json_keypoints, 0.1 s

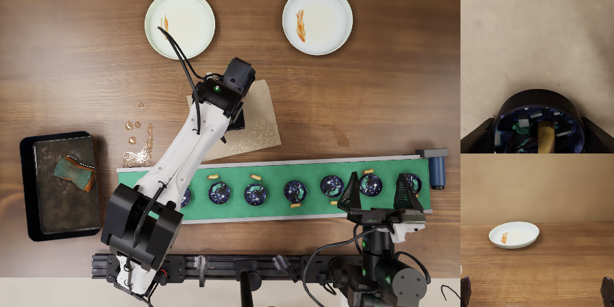R 246 -265 185, 100 -4 -5, -4 -100 -1, 94. L 380 54 20, -1 1 -100, 14 -99 -1, 56. Camera 288 32 749, 1 0 -100, 0 -100 0
{"right": {"points": [126.1, -260.0, 191.2, 248.2, -208.0, 186.3, 243.4, -321.9, 184.7]}, "left": {"points": [381.8, 52.7, 140.1, 385.5, 16.5, 19.7, 374.9, 91.5, 20.6]}}

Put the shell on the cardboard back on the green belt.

{"right": {"points": [126.1, -260.0, 191.3, 248.2, -208.0, 186.4, 243.4, -321.9, 184.7]}, "left": {"points": [379.0, 55.1, 159.0, 384.2, 22.5, 39.1, 375.7, 87.2, 38.9]}}
